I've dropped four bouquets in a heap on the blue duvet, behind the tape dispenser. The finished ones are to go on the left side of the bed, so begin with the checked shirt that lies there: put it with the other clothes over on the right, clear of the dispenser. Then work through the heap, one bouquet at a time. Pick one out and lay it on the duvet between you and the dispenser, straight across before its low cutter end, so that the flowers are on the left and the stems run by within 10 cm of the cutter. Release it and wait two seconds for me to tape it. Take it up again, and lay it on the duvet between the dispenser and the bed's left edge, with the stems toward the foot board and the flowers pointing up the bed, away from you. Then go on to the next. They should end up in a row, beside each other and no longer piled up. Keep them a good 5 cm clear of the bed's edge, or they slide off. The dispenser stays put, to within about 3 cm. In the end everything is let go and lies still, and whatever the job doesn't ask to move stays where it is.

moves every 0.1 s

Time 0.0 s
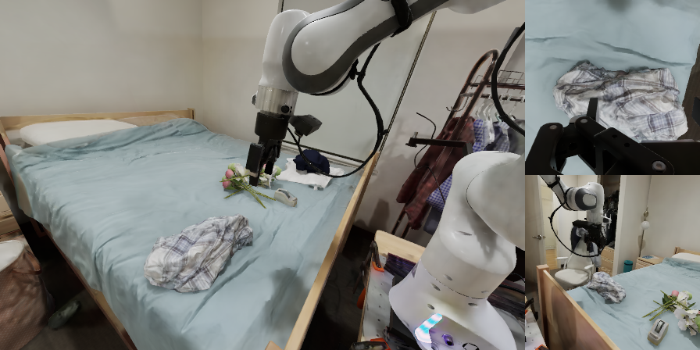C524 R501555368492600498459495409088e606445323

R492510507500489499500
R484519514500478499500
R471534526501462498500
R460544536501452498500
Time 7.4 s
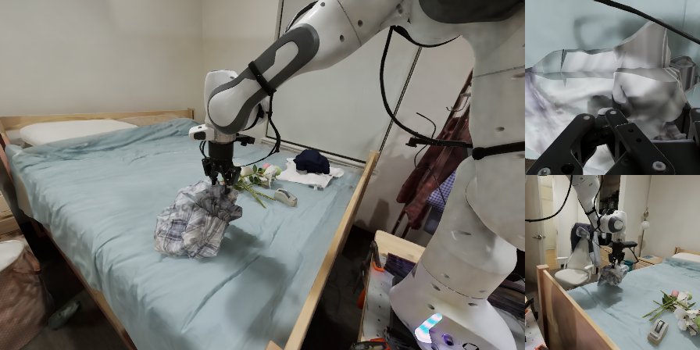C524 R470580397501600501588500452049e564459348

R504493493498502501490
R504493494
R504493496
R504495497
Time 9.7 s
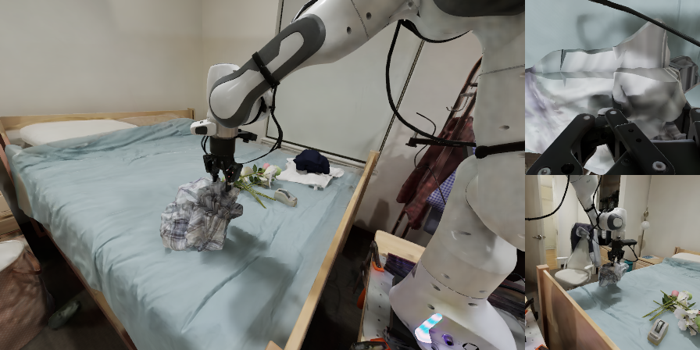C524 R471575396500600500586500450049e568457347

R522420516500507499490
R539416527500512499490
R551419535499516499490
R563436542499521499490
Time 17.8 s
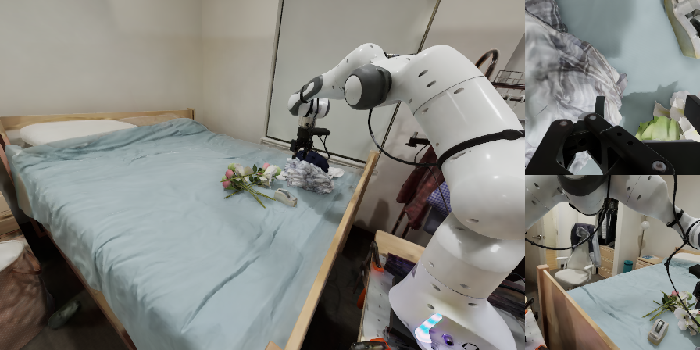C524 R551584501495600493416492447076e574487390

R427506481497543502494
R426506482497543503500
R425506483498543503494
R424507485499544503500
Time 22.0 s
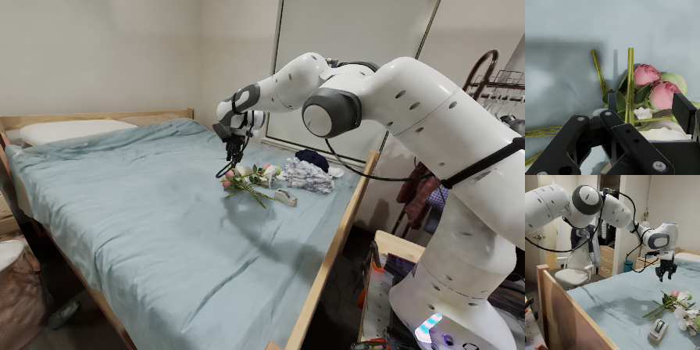C524 R466589478481597514449478584057e542499371

hold
hold
hold
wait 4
R494519502500500499506
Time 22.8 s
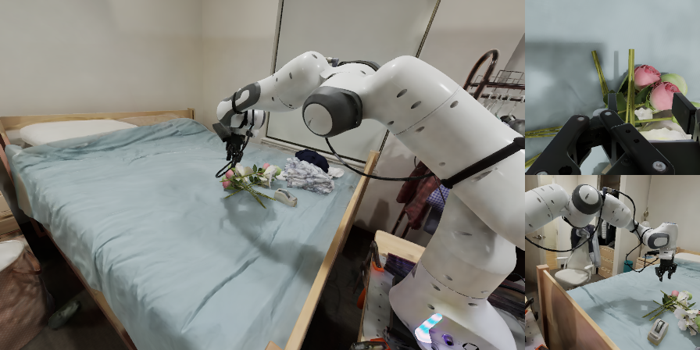C524 R466589477481597513449479584057e542498371

R488537504500500499506
R482559508500501499508
R477575515
R479572519
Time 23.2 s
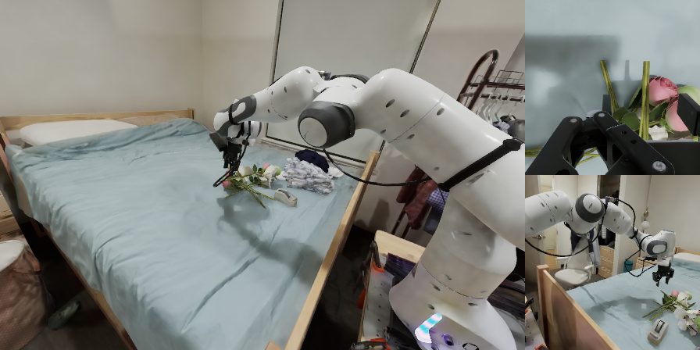C524 R463599475482598510449482584066e541505373

R482563521503501501500
R485546519503501502500
R486532516504501503500
R487518513503501503500
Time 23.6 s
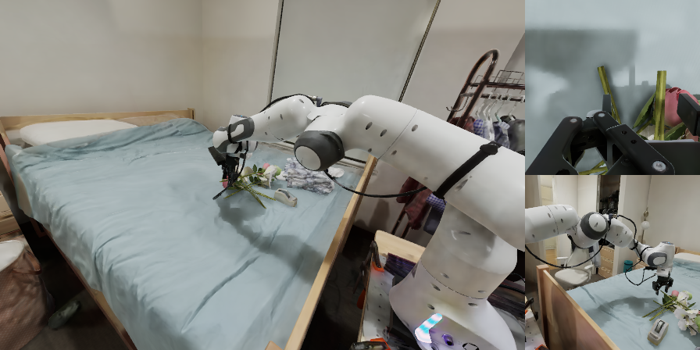C524 R462616478484598510449482584066e542521378

R489509511503501502500
R490505509503501502460
R492504508502501502460
R494505507502501501460
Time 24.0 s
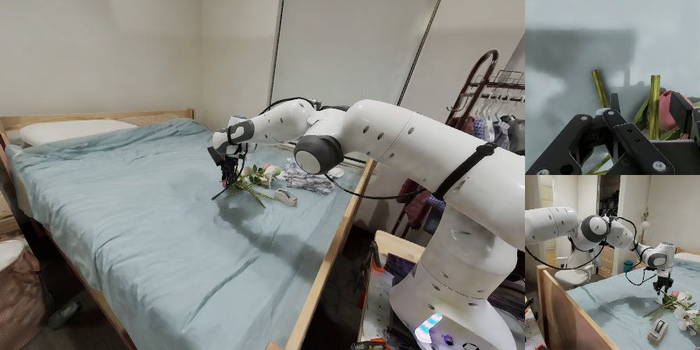C524 R460617479482598512449481584047e542524379

R495507506502501501460
R495506505502500501460
R494502504502500501468
R492496504502499501478
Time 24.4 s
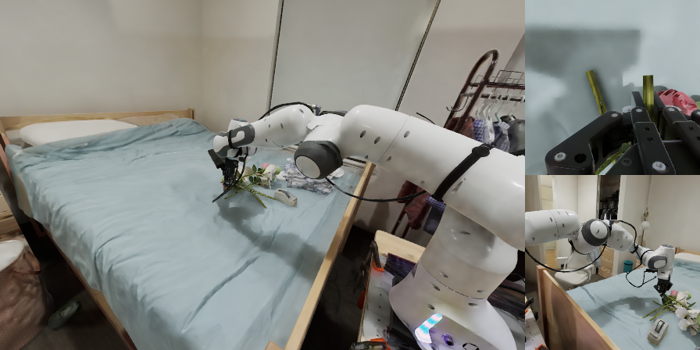C524 R460620479483598512450481584011e543527380

R493493503502499501489
R496494502501500501490
R499497501501500500490
R501499500500500500490
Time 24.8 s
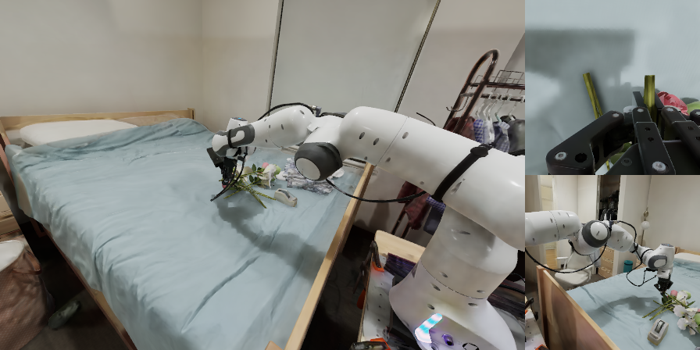C524 R458618480481597513450479584010e543528380

R502500500
R502500500
R502500500
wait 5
R501484499
R501468499
R501451498
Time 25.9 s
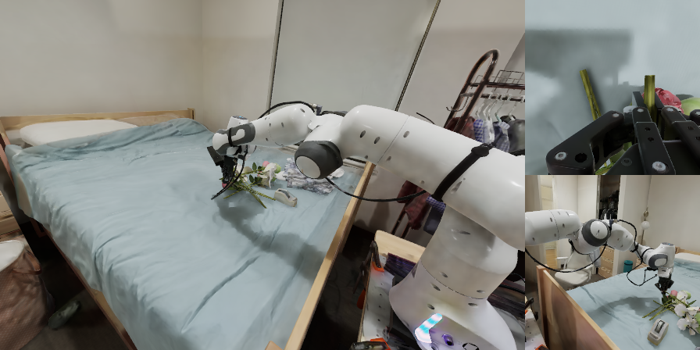C524 R459616481481597514450478584010e543527380

R501438496
R503443493
R506453490497499498490
R508472490497499497490
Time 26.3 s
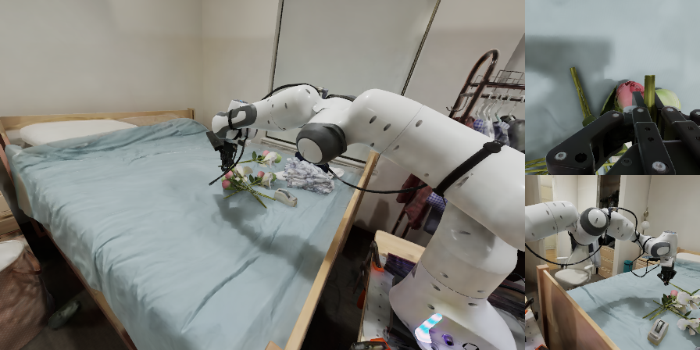C524 R457598482479597515451476584010e543516379

R509488491498499497490
R508497493498499497490
R508501494498499497490
R506500495499499497490
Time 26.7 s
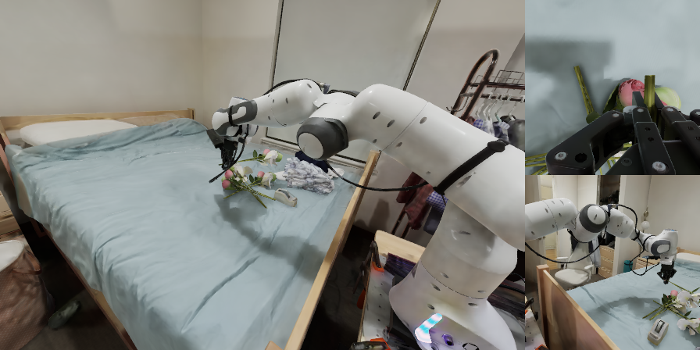C524 R458597481480597514451478584010e543514378

R506498495499499497490
R504497496
R502496496
R501497498
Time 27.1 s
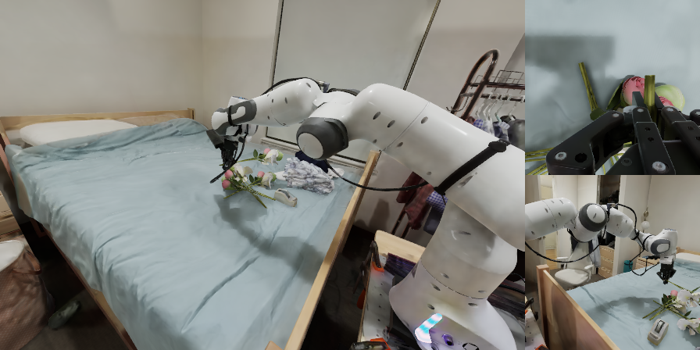C524 R459597480482597513450479584010e542513377

R501498499
hold
hold
hold
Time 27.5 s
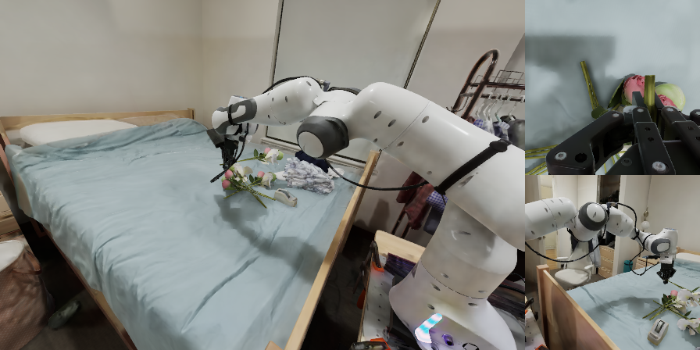C524 R459596480482598513450480584010e543512377

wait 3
R510500498500490500490
R521500497499480500490
R537500494498466500490
R547498492497457501490
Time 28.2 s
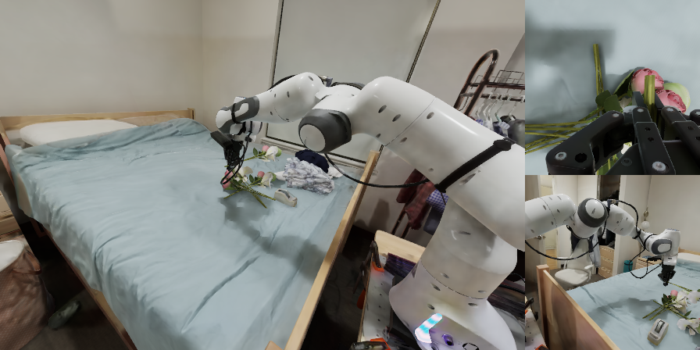C524 R466598480483598509431482570010e544508377

R554496489496451502490
R557495487495448502490
R557495484496447500490
R557495484497446499490
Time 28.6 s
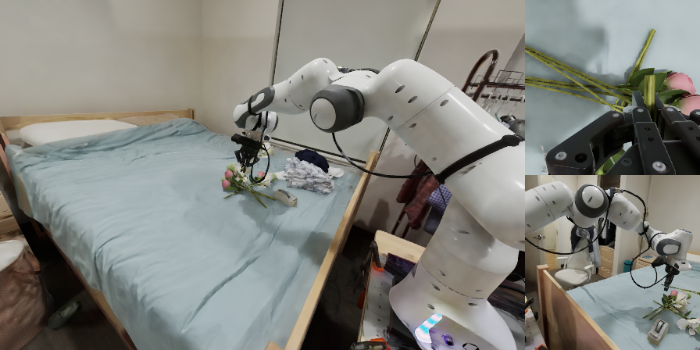C524 R484597478483598495405485526010e551498380

R556495484498446499490
R556496485498445499490
R557496488499446499490
R558497490500446499490
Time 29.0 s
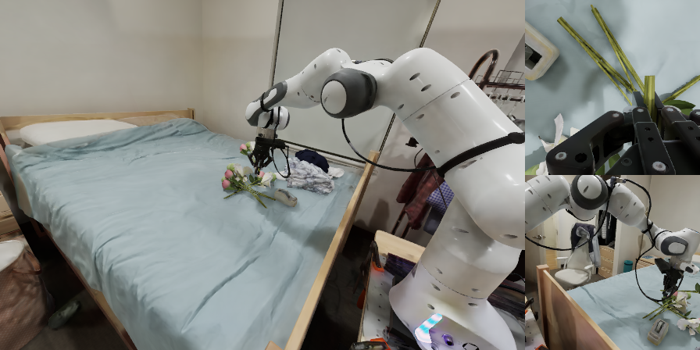C524 R502597474491599485406487470010e557491382

R558497491501446499490
R558496490501446499490
R558496490502446499490
R558495491502446499490
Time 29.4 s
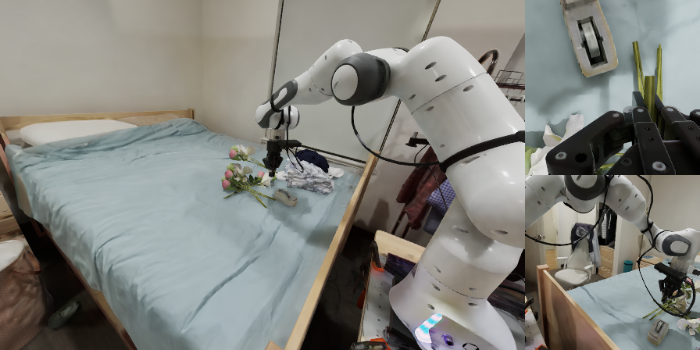C524 R520597471503598483437489423010e562484381

R557495493503446500490
R556496494504446501490
R556496495505446502490
R556496495505446503490
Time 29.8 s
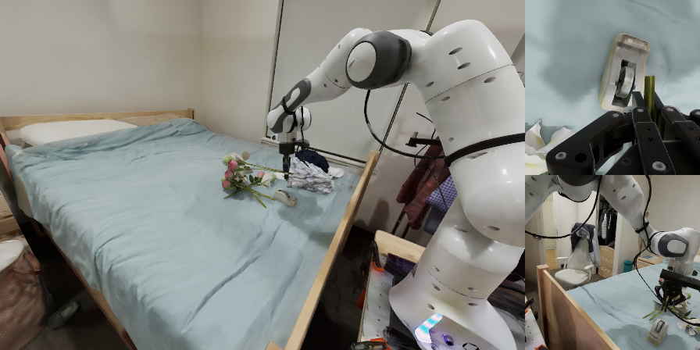C524 R536597469512598487481489402010e567477378

R557495494505446503490
R556494494505446504490
R556495494505446504490
R555495495505446505490
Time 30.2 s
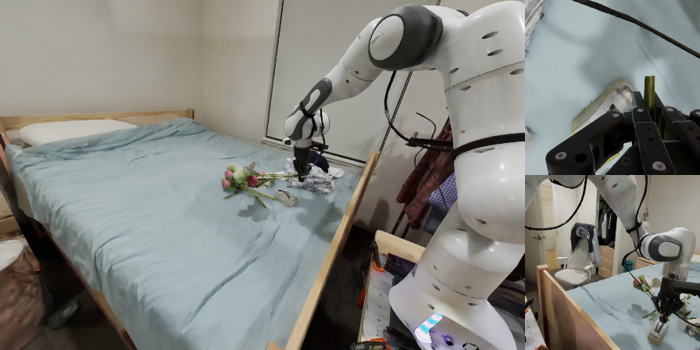C524 R555598467515599496536490407010e575468374

R552507495506448505490
R549519497506451505490
R537539498505461504490
R526555501505470503490
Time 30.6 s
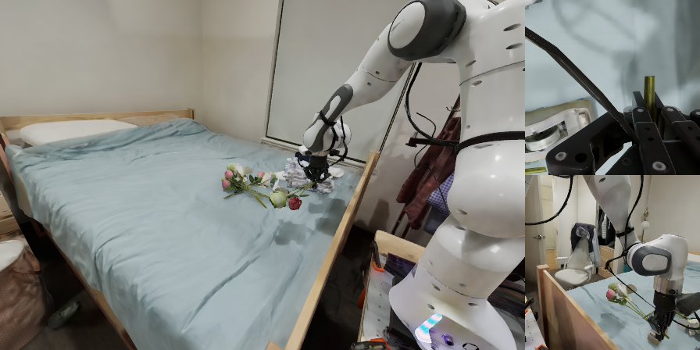C524 R571603464511599504577494437010e584463373

R512560506504482503490e509528535
R503561511504489502490e502535539
R497550516504495502490
R496539519504498502490
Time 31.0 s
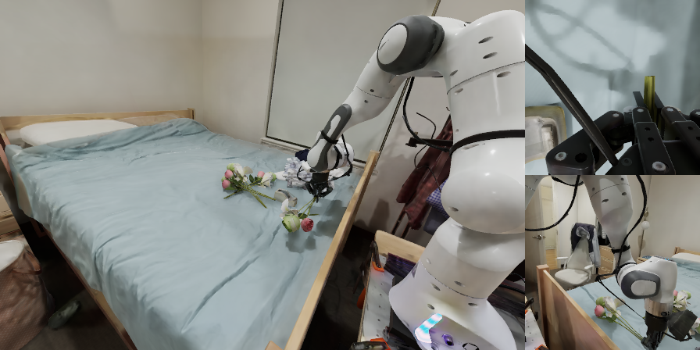C524 R576621459509599506586495449010e585470381

R495528521504499502490
R495521523504499502490
R496514523504500502490
R497509522504500502490
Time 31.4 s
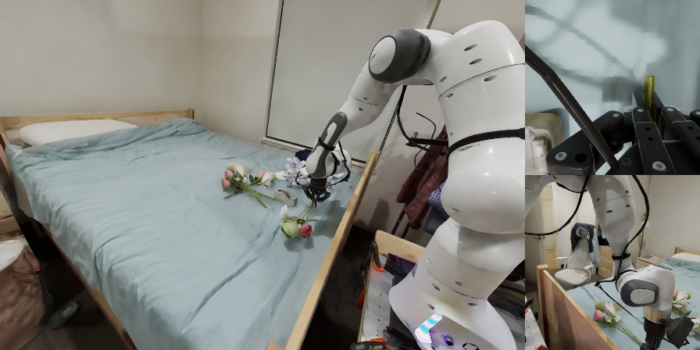C524 R575627460509599506587495450010e584474385

R497506522504500502531
R497504521505500502531
R497503520504500502531
R497503519504500502521
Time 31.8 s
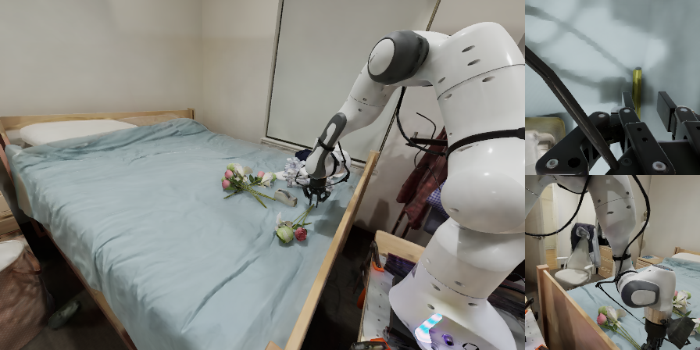C524 R575627462509599507587496451034e584475385

R498504516503501502511
R499504511
R500503506
R499502502
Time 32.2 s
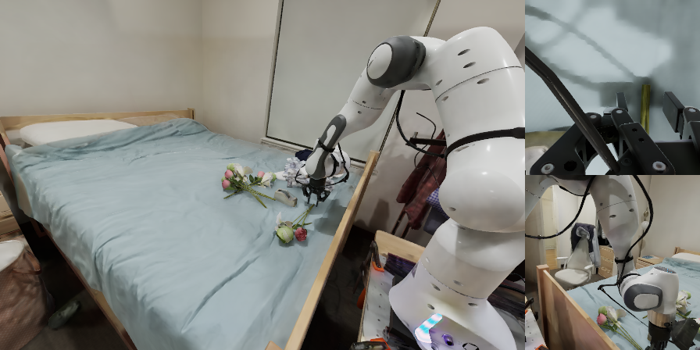C524 R575629465507599509587498450041e585477387

hold
R498498498
R499498498
R500498498
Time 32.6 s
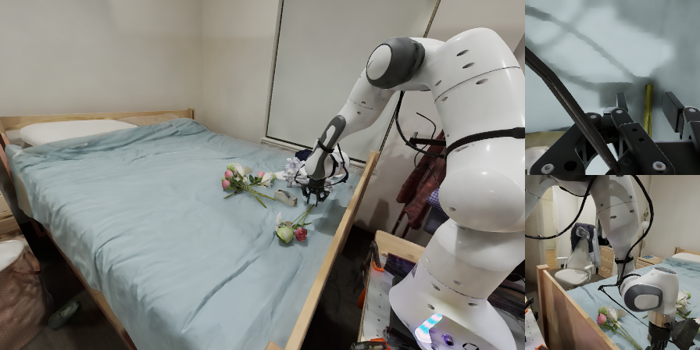C524 R574629465507599509587498450041e585477388

R501498499
R501498499
R501498499
R501498498
R501498498
R501498498
R501498498
R501498498
R501498498
R501498498
R501499498
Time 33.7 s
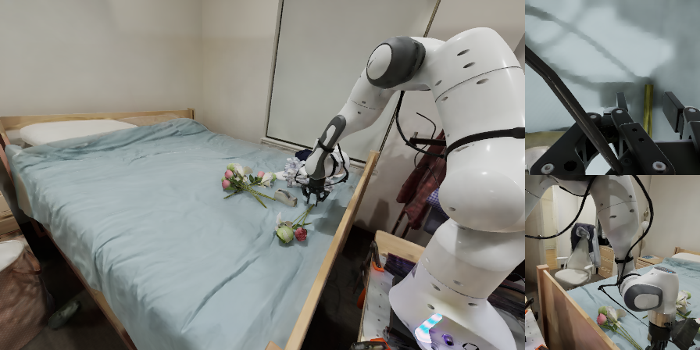C524 R574629465507599509586499450041e585477387

R501499498
hold
hold
hold
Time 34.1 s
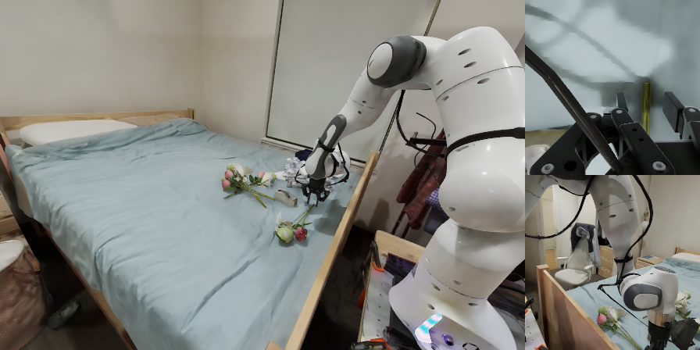C524 R574628465507599509586498450041e585476387

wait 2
R500486501
R500472501
R499449498
R499432495
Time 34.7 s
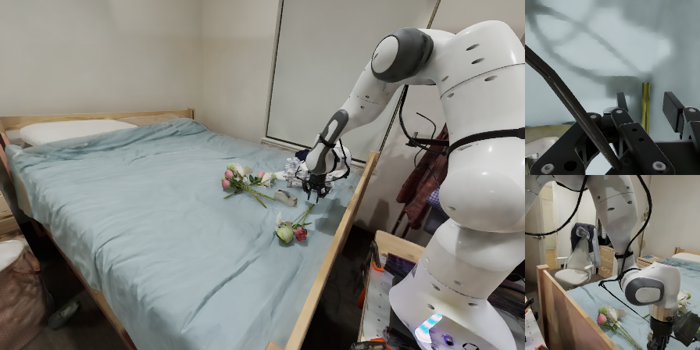C524 R574623466507599510586499450041e586474385

R489436474496499502509
R479447454493499504509
R473468442491499505514
R470483438491499506507
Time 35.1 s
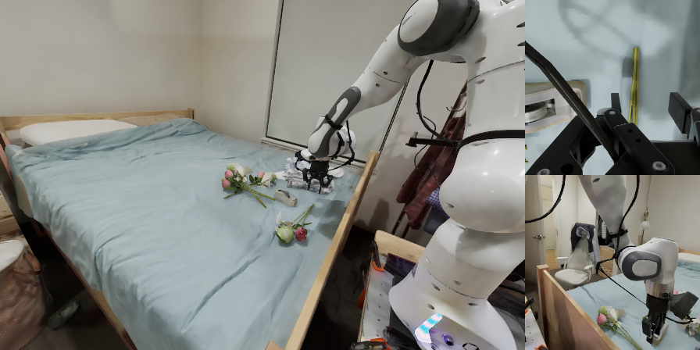C524 R570606459506600507586499450051e589462373

R475492449492499506509
R480496460494500505500
R488497476495500504500
R493498487497500503500
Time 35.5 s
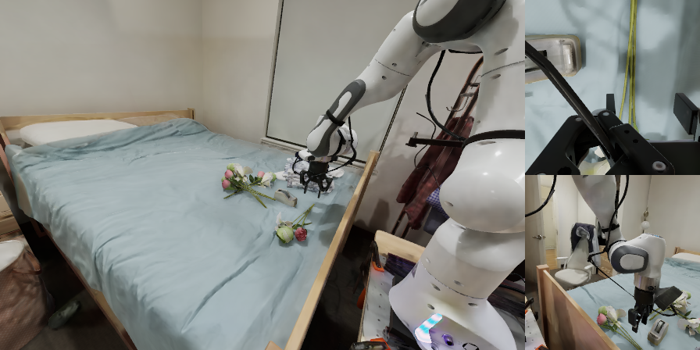C524 R564605446502600501587499450060e590457367

R496498495498499502500
R497498498498499502500
R496498499498499502500
R496498499498499502500
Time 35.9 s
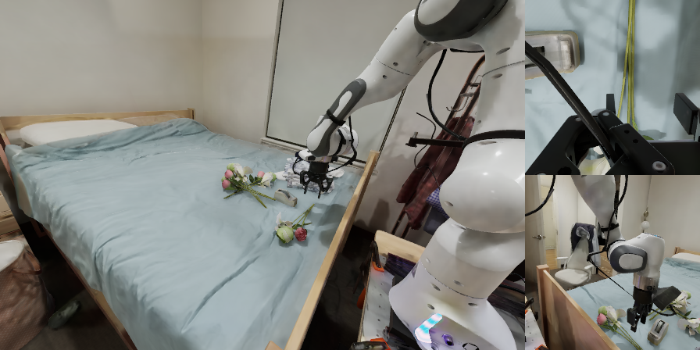C524 R564604444502600500586499450060e590457366

R496498500
R498499501
R499499502
R500500503
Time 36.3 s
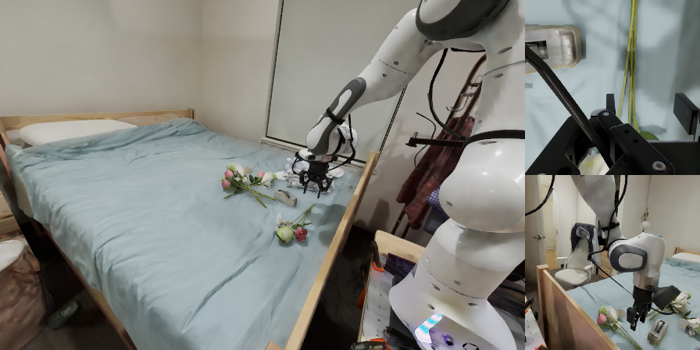C524 R563604444500600499587499451060e590457366

R500500502
hold
hold
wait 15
R495516495500502500500
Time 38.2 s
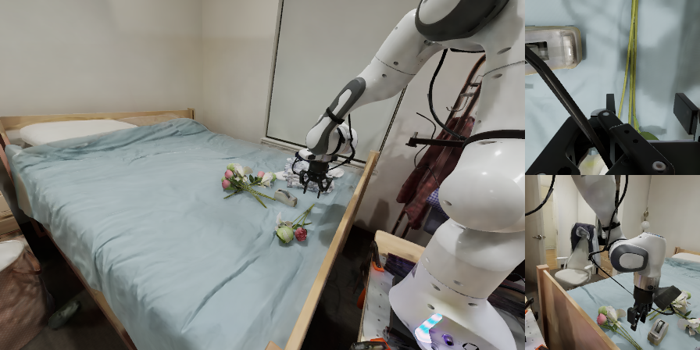C524 R563604444500600499587499451060e590458367

R490533488500503500500
R487551487501504500500
R487565487501504500500
R491560490501503500500
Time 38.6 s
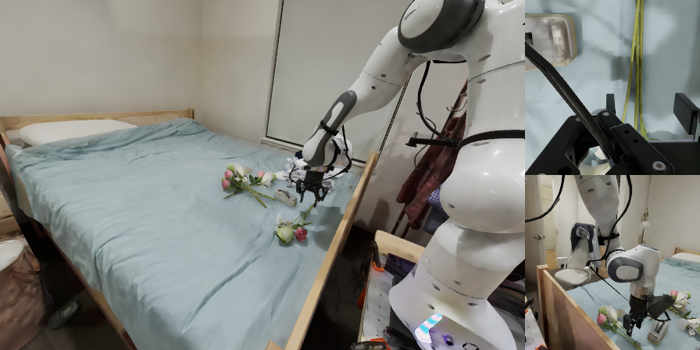C524 R560617440501600498586498449060e586462373

R495551495
R497535501
R497524505503501501500
R497512506503501501500
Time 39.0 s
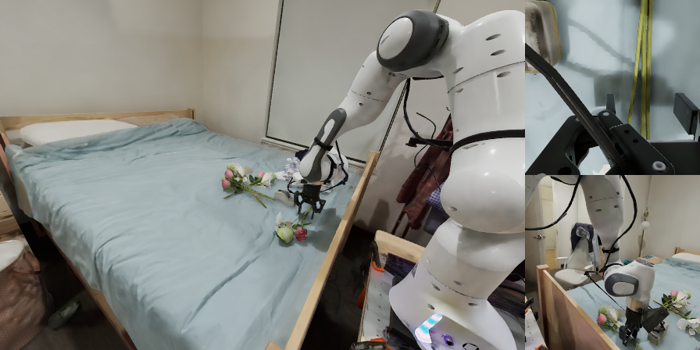C524 R560629438501600497585498448060e583470380

R497505505503501501500
R497501504502501501460
R498499503502501501460
R498499502502501501460
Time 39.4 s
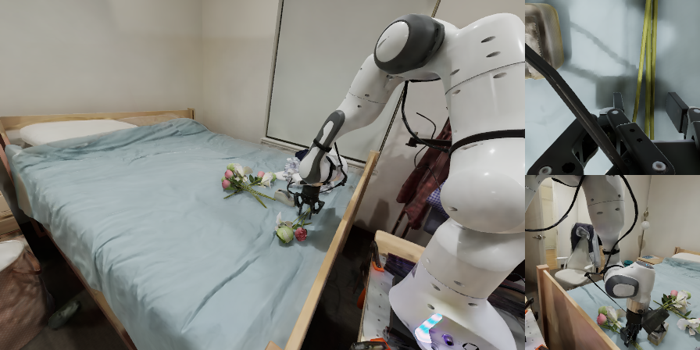C524 R560630439500600498585498448041e583471381

R498499501502501501460
R499499501502501500464
R499500499501501500474
R500500498501500500478
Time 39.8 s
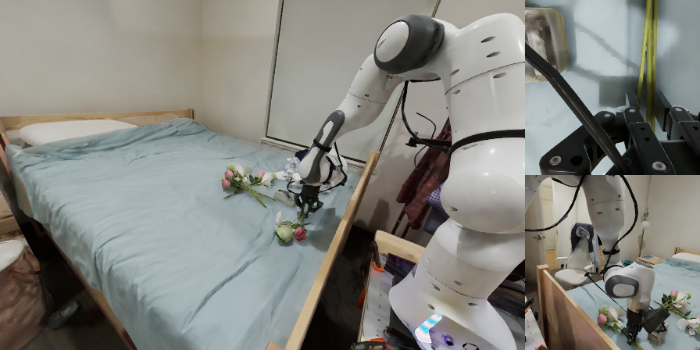C524 R559630440500600499585500447022e583471381

R500500497500500500478
R500500497500500500479
R500500498
R500500498
R500500498
R500500498
R500500498
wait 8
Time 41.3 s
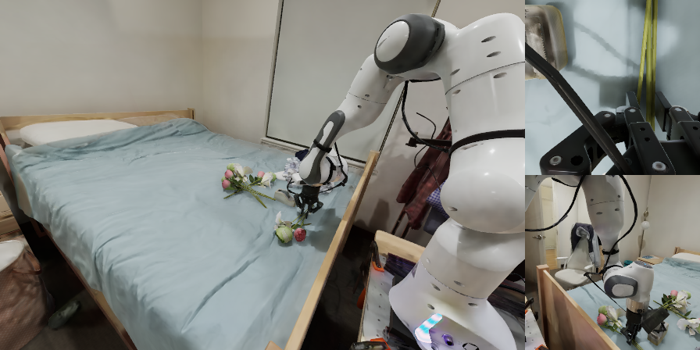C524 R559630439500600499585500447021e583470380

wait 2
R501482500
R501464500
R485447491500506499490
R469434483500513499490
R447444470500521499490
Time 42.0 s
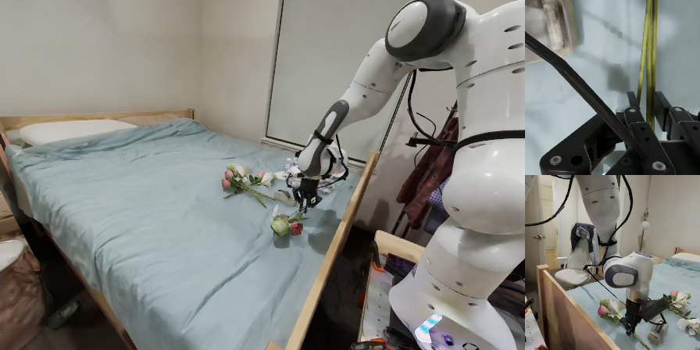C524 R553620437500600499580500441021e582465374

R434460460500526499490
R429476455500530499490
R429488455500532499490
R430492459499533499490
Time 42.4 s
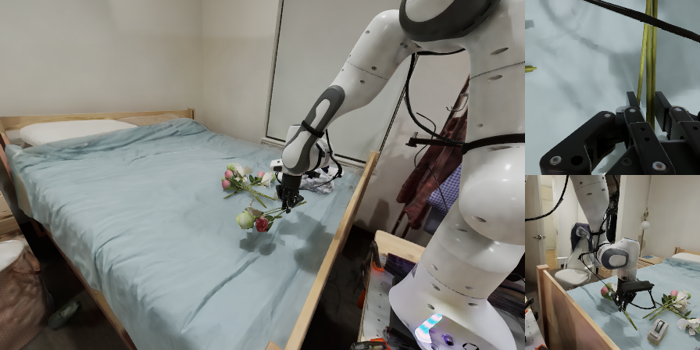C524 R533613423500600499564499423021e576460363

R430493462499534499490
R428492466499534499490
R425492469500534499490
R422494470500534499490
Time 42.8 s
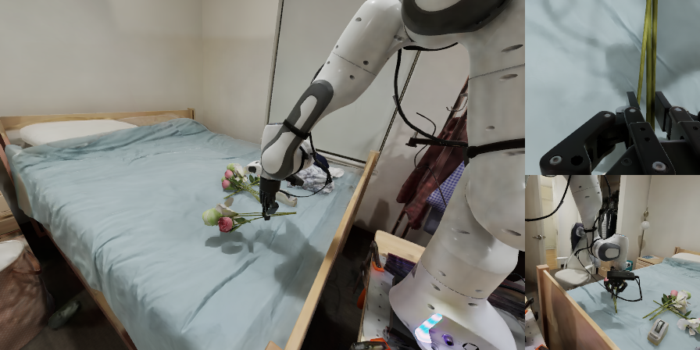C524 R509611405501600499530499405021e567460355

R420497470499534499490
R419499470499534499490
R418500471499533499490
R417500471499533499490
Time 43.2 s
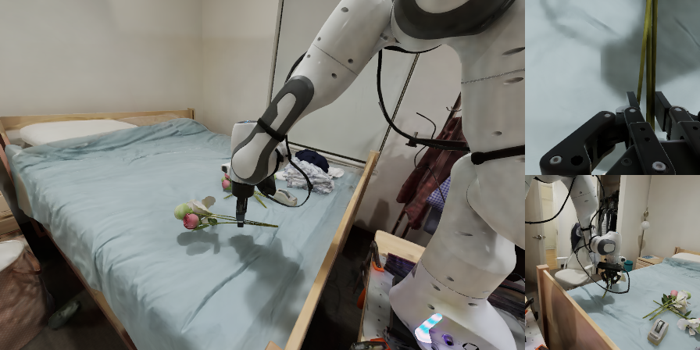C524 R486610391500600498497498400021e558464348

R416500470499533499490
R414500470499534499490
R413500469499534499490
R418510472499531499490
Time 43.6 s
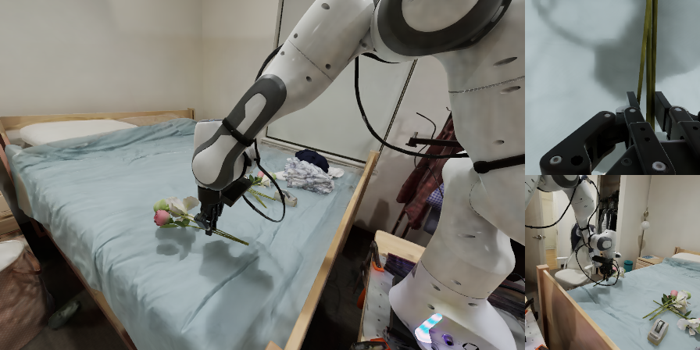C524 R463609377499600497463497407021e548470343

R422521474499529499490
R443537487500520499490
R462548498500512499490
R478545508500506499490e473542507
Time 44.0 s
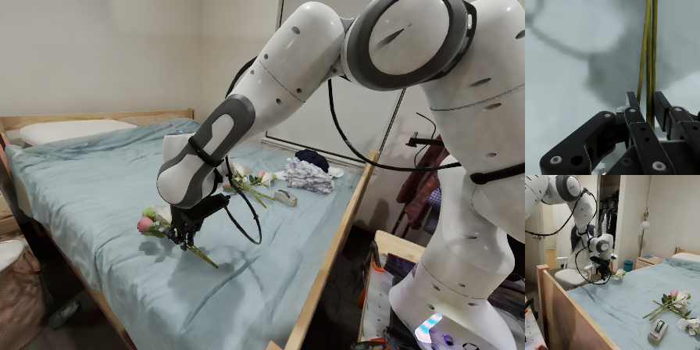C524 R450618369500600496446497416021e538481339

R484536513500503500490
R485525512
R484517510
R484509507
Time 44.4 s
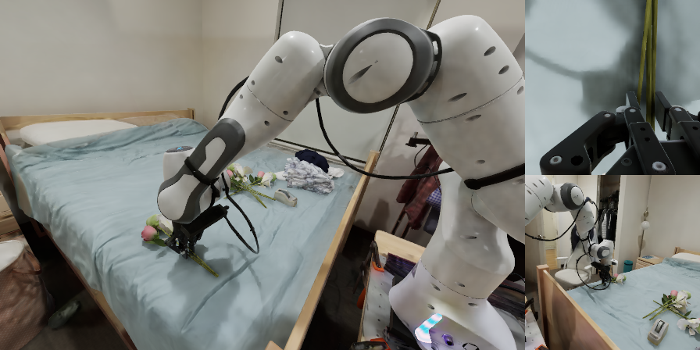C524 R449627371502600497445498417021e534488340

R485504505
R486501505499501502524
R487500505499501502524
R488500505499501502524
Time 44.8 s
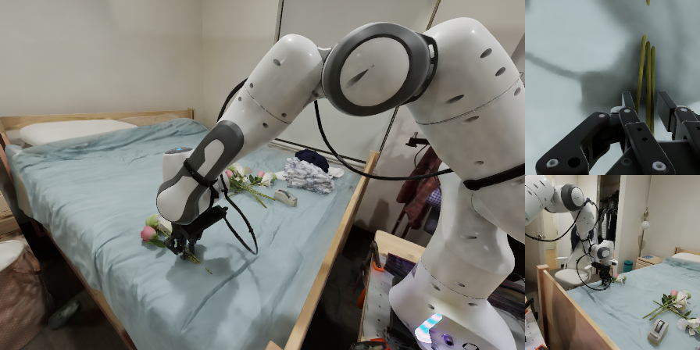C524 R448628371501600497445498417034e533489340

R489500505499501502516
R491501504499501501506
R494501502
R496501500
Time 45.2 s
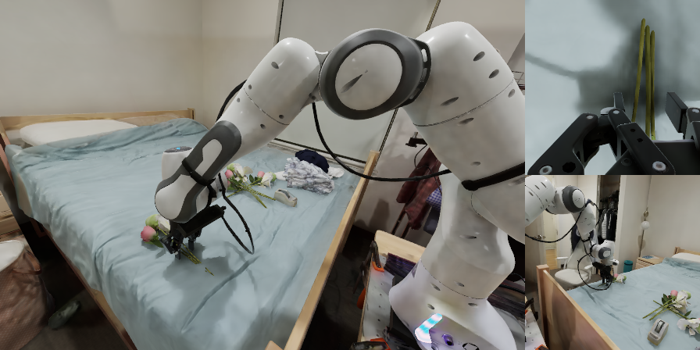C524 R446628372499600497444497417045e533490341

hold
R501499498
R502499499
R503498499
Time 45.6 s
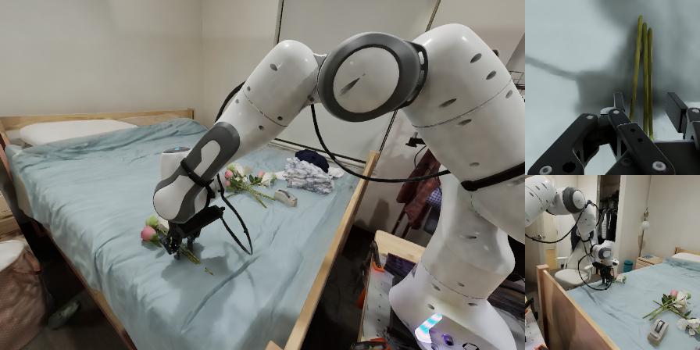C524 R445628372499600496444497418045e533491342

R502498500
R502498500
R502498500
R502498500
R502498500
R502498500
R502498500
R502498500
R502498500
R502498500
R502499500
R502499500
R502500500
R502500500
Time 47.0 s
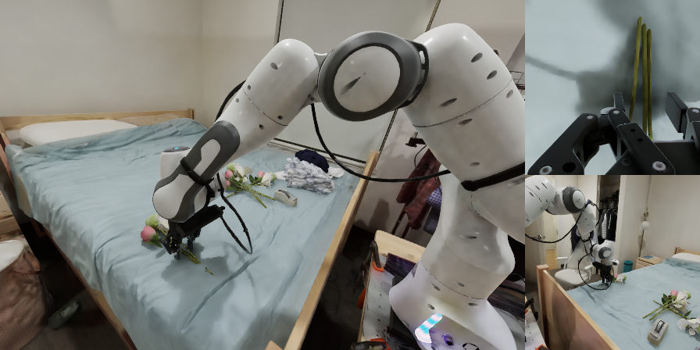C524 R445628372500600496444497417045e533490341

hold
hold
hold
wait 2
R499482501
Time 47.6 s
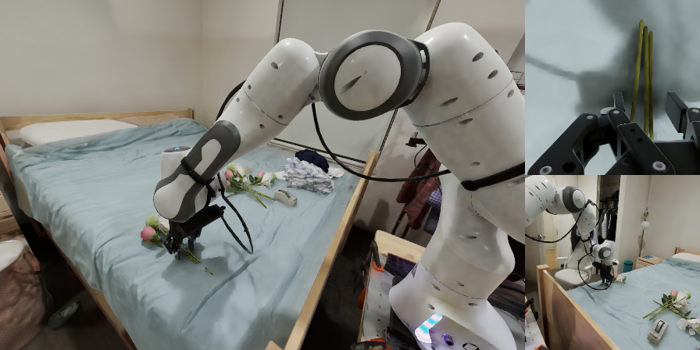C524 R446628372500600496444497417045e533490341

R500464501
R507445516502501500500
R515433532503502500500
R527446555504504499505
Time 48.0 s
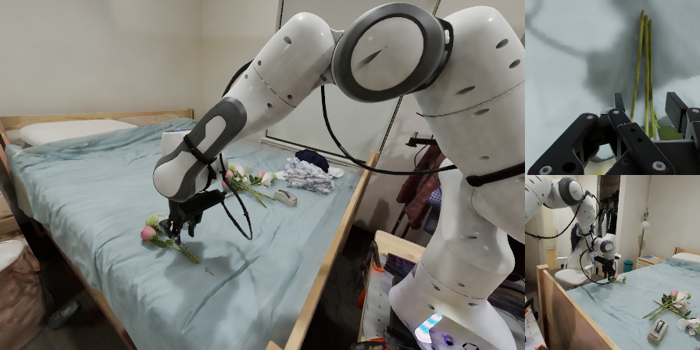C524 R446614377499600498442497418045e537483341

R536464572505505498505
R541482583506505497506
R541494587507506497500
R538498587507506497505
